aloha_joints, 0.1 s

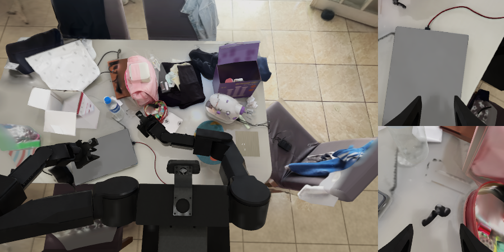R joints -42 -6 84 -80 -40 -34 43, 398 230 62, 49 56 -67, 75 -66 0, 52. L joints 33 -112 -64 119 60 -39 -19, 195 396 211, 21 -38 -90, -87 -49 1, 34. Camera 2 -17 1172, 32 0 -95, 2 -100 0
[0.571, -1.952, -1.122, 2.077, 1.051, -0.684, -0.323, 0.34, -0.736, -0.100, 1.464, -1.395, -0.707, -0.585, 0.751, 0.52]

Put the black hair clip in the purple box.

[0.571, -1.952, -1.122, 2.077, 1.051, -0.684, -0.323, 0.34, -0.723, -0.135, 1.465, -1.317, -0.708, -0.583, 0.705, 0.52]
